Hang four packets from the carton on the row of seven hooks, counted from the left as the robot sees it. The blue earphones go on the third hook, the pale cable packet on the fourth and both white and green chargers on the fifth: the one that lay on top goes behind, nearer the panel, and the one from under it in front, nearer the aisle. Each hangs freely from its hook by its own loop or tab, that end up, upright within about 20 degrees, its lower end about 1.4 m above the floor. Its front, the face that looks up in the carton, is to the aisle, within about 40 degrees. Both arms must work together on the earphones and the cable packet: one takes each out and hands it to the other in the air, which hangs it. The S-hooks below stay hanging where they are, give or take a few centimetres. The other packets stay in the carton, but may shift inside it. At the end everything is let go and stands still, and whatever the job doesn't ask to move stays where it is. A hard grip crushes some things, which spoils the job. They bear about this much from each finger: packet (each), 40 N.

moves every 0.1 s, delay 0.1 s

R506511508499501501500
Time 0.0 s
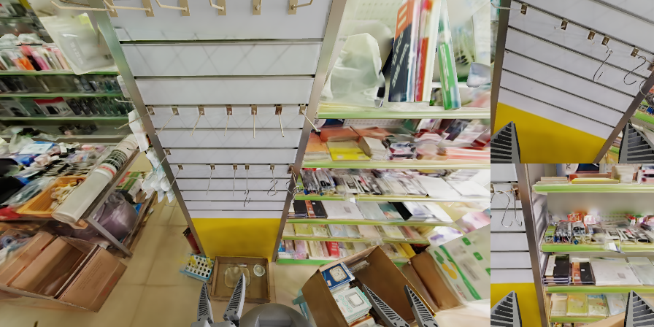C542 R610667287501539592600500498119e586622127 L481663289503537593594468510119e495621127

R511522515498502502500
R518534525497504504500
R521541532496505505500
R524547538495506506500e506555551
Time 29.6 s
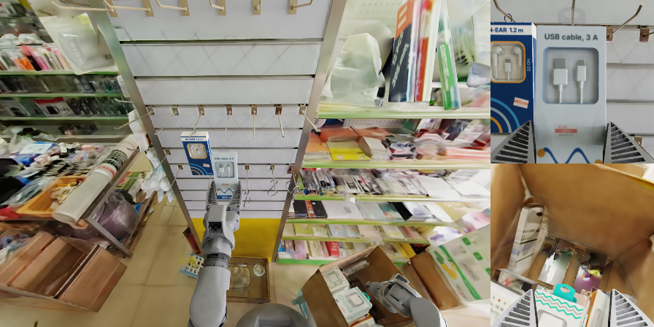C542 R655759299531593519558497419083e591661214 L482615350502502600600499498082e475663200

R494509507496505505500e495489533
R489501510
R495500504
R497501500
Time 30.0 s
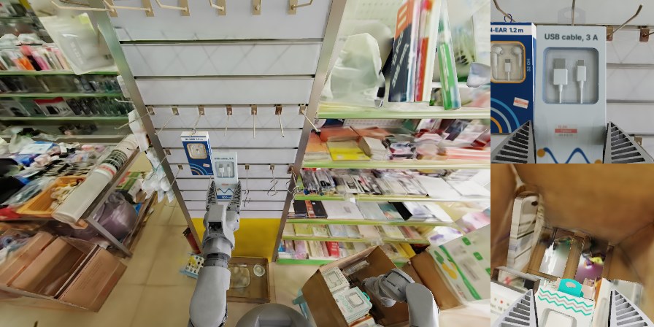C542 R654762300527596513553496415083e591658226 L482615350502502600600499498082e475663200

R498501500
hold
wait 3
R504508503500504501495 L501490503
R509516505500508501495 L502479507
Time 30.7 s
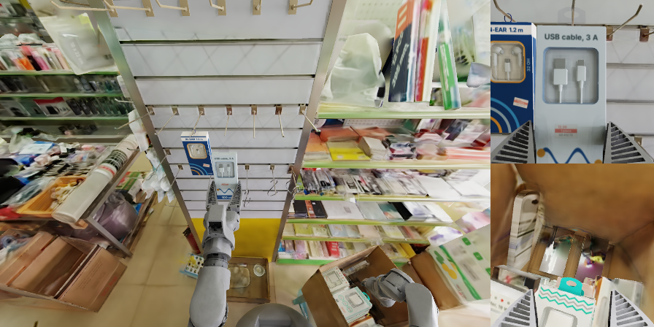C542 R653764300525596512552497415082e592657228 L483615350502503600600499498082e475663203

R516521509500511501492 L501473509500499501500
R519522510500512502492e514484535 L500475509
R519520511500511502492e516482536 L499485509
R511517516500509502500 L498493509
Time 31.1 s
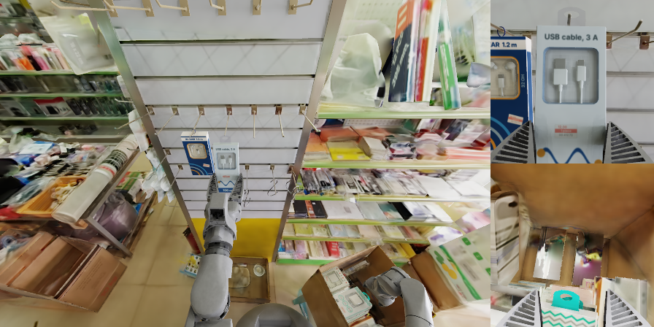C542 R658773301524597507540497408071e596654236 L484608353502504600600499498082e475662212

R509514510500505500500 L498499510
R508511505 L498498510
R505509501 L498499510
R503508501 L497501509
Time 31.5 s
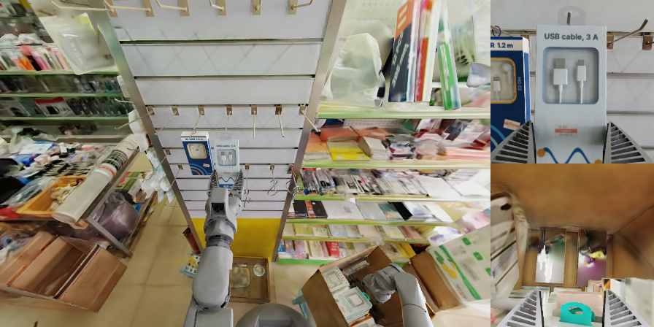C542 R660779304523597505534497406069e601649243 L484608357502504600600499498082e475661216

R501506501 L497502509
R500505500 L497503509
R499505500 L497501517505500500500
R499505500e498496505 L497500525509500500500
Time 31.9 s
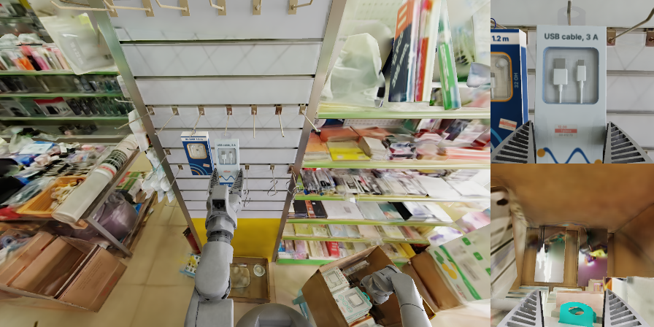C542 R659782304523597505534497406069e602648245 L483609362502501600600500498082e475661216

R499505500e498496505 L497503528510499500500
R493505502 L498504529511500500500
R496505500500500500495 L499502517507500500500
R499505498500500500495 L499501505
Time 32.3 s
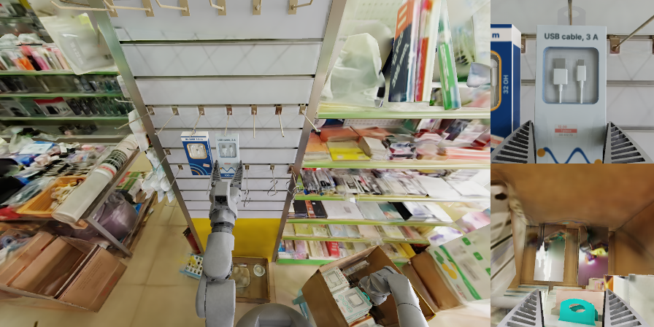C542 R657784303524597505534497406068e602647246 L483610372502490599600500498082e476662215

R502502499500500499492
R504500499500500499492
R503500499500500499492 L498499499
R503500499500500499492
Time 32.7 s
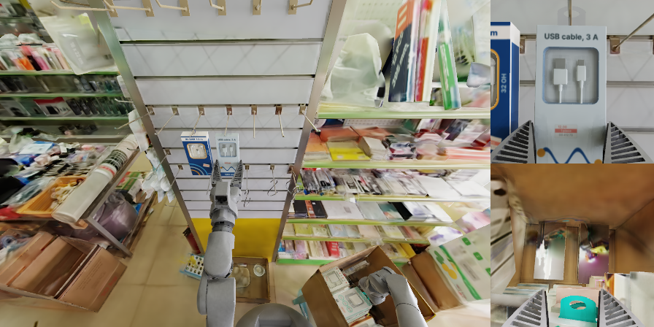C542 R657785303524597505534497406056e602647246 L483610373502488599600500498082e476662215

R503500499500500499492
R503500499500500499492
R502500500500500500492
R501500500500500500492
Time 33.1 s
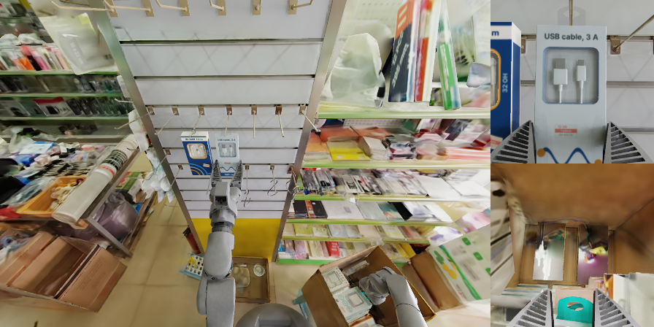C542 R657785303524597505534497406042e602647246 L483610373502488599600500498082e476662214

R501499500500500500492
R501499501501500500492
R500500500500500500495
R498501499500500500495
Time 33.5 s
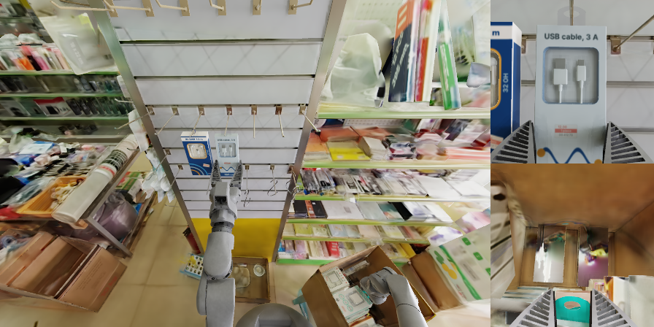C542 R658785303524597506534497406039e602648246 L483610372502488599600500498082e476662214

R499500500500500500506
hold
hold
hold
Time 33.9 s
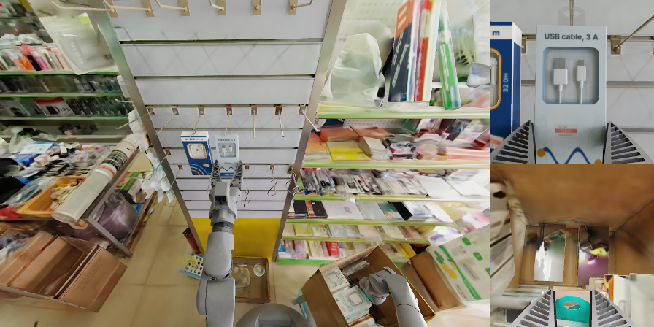C542 R658785303524597506534497406039e601648245 L483610372502488599600500498082e476662214

R500500500500500500504 L500500500500500500514
R501499500 L500500500500500500514
L500500500500500500510
R501498500
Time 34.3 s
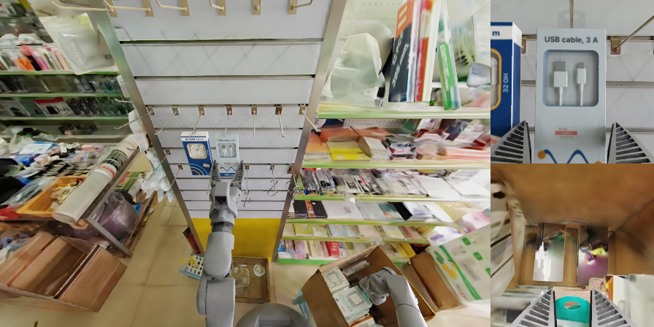C542 R658785303524597506534497406039e601648245 L483610372502488599600500498094e476662214

R505485499501498498500 L501500485
R508472497502497495500 L501500469
R507462496504494493500 L500504453
R505459495504492492500 L500506445
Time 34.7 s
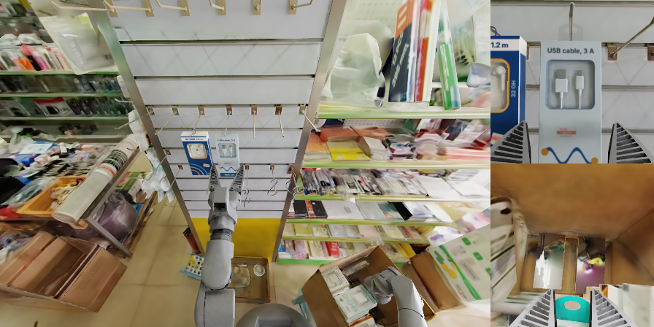C542 R662774303530595510538498407039e594652236 L482608362501487599600500499094e476662204

R504448496506488490500 L492513445
R502438498508485488500 L484520448
R502433497510483486500 L475526457
R504432495510483486500 L469529464
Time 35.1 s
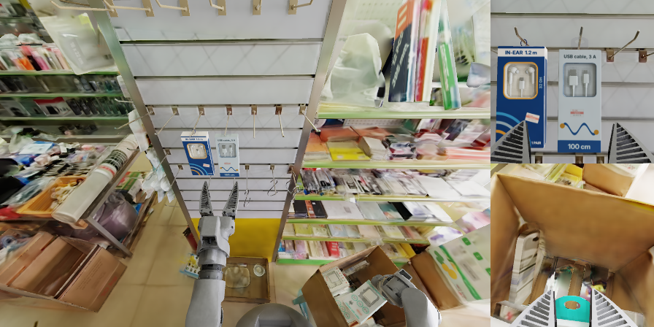C542 R663749306542586528555500417039e584658217 L476613342501487599600500499094e476661182

R502432495509483486500 L465531468
R500430497509483486500 L465532470
R485434500510482488500 L469529474
R473438502511482490500e520500438 L474525477
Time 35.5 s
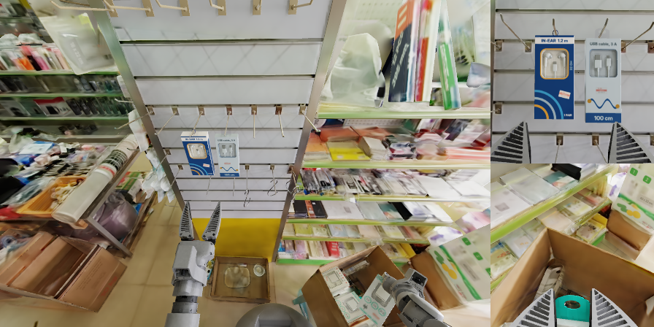C542 R660721307547572551574500433039e584661193 L461624330501488599600500499094e475656165

R459448504510484494500e517496446 L486515487e494491484
R451453506509485496500 L496507496e492495493
R445456509509486498500 L501502500
R444456510510486498500 L501502501
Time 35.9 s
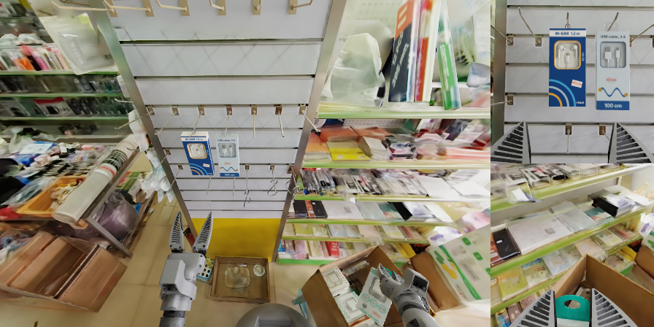C542 R643704310539563567586502449039e589660176 L457627327501488599600500499094e474653160

R445456510510486498500
R445457509509486498500
R444456510510486498500
R443455511510486498500
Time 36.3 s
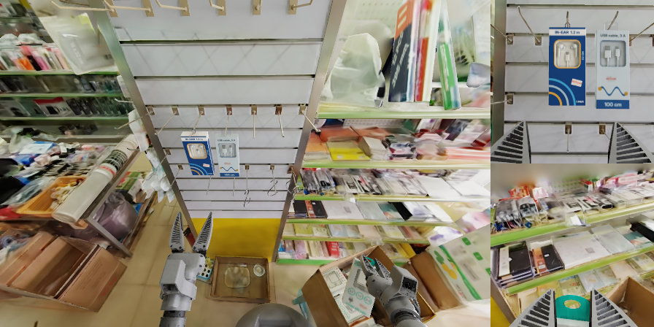C542 R617684316523551583595506469038e593658166 L457628327501488599600500499094e474653160

R443455511510486498500
R443455512510485498500
R443454512510485498500 Le495498498
R443452513511486498500 Le494498498
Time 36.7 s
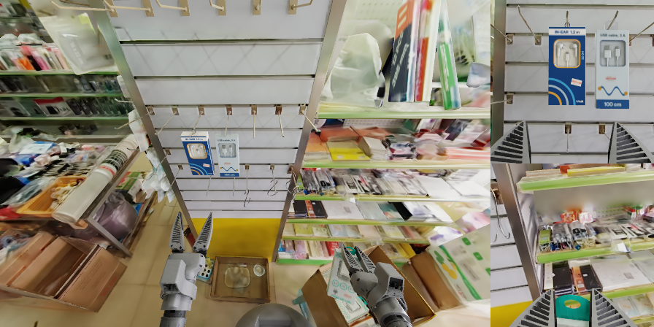C542 R596670319509541591599507488038e599657164 L457628327501488599600500499094e474653160

R443451513511486498500
R443451514511486498500
R443451514511486498500
R444451514511487498500
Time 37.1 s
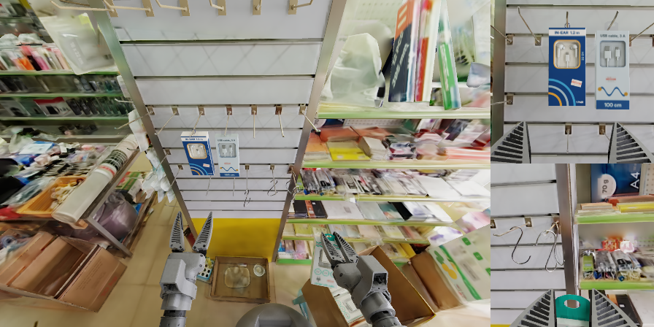C542 R569651325488527596599505511038e603660173 L457628327501488599600500499094e473653160

R446449516511489498500e491510541
R447448517510491499500e483509546
R449446519510494500500
R452443521510496500500
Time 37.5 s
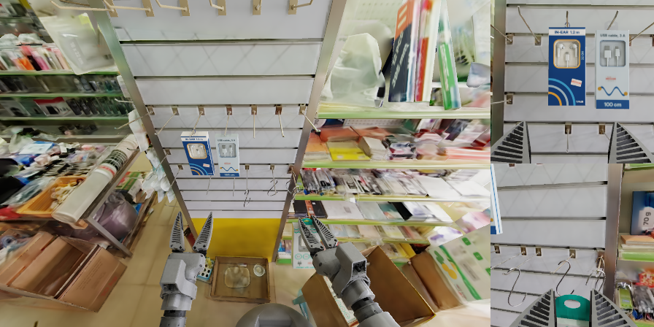C542 R549634330477516596597501523038e601663187 L458628327502488599600500498094e473653160

R454441523510498501500
R455439524510500502500
R457439524510502502500
R457438524509503502500
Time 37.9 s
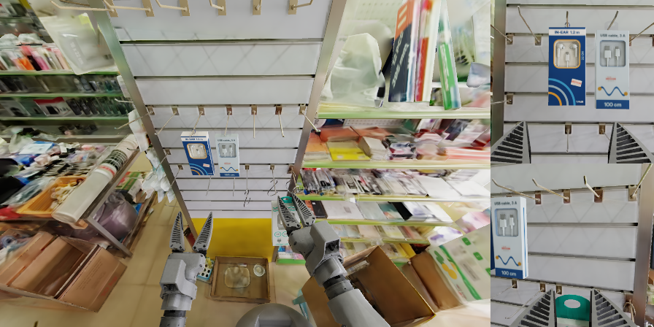C542 R529611339475503597597498525038e587661208 L458628327501488599600500498094e473653160

R457438524509503503500
R457438524509502503500
R464444525507501502500
R469448525505501502500
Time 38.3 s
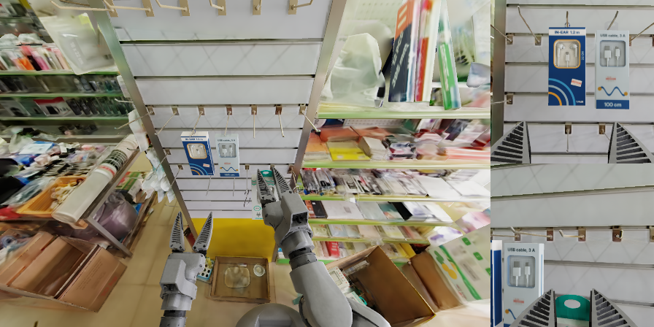C542 R513591349478493597598498522038e572653223 L458628327501488599600500498094e473653160

R477457524503501501500
R483463524
R492477514
R496489504e499494510
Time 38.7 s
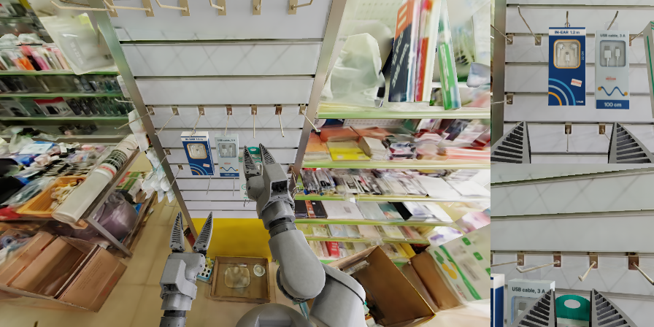C542 R506579357479490597598498521038e564645232 L458628327501488599600500498094e473653160

R500497501e503499505
R502498501
hold
hold
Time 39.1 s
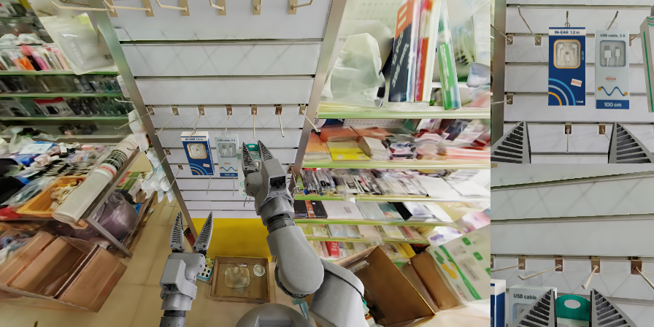C542 R505577358479490597598499521038e564643234 L458628327501488599600500498094e473653160

R503494504500500501500
R505489507
R504488508499500502500
R502489508
R499494509e505494514
